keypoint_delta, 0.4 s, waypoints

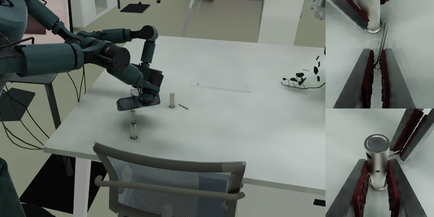R -120 717 1159, -26 57 78, 95 -1 32, 13. L -106 722 1204, -23 90 -38, -86 0 51, 5. Camera 754, 0 54 84, 100 0 0

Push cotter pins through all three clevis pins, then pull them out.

R500500500512500504488500496 L503471524518497480513497491
